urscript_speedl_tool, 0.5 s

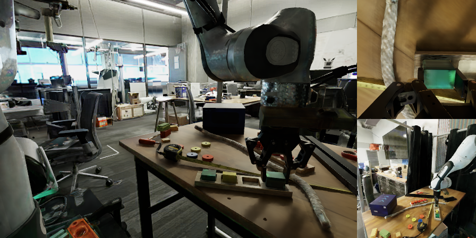R 218 228 395, 0 100 -1, -97 0 22, 38. Camera 259, 0 21 98, 100 2 0

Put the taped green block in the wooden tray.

speedl(in_tool([-0.002, 0.000, 0.002, 0.00, 0.00, 0.00]), a=5)
rq_move(99)
